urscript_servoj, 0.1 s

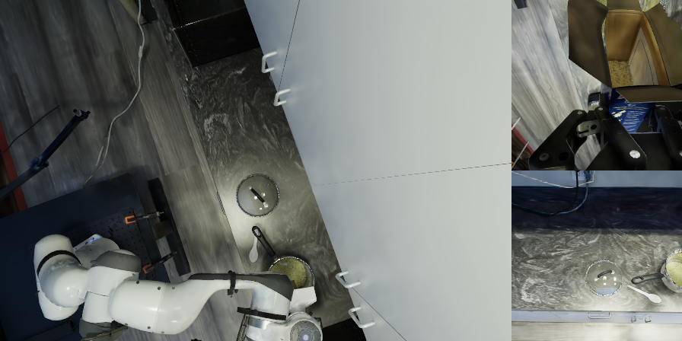R joints -12 37 -25 -65 -1 105 70, 632 -408 272, -5 -26 -96, 98 -22 0, 44. Camera 662 19 1404, 2 6 -100, 93 -36 0
servoj([-0.2089, 0.6385, -0.4326, -1.1366, -0.0100, 1.8357, 1.2247])
rq_move(128)

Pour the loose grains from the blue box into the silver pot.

servoj([-0.2146, 0.5128, -0.3505, -1.2512, 0.2218, 1.7189, 1.2889])
rq_move(245)
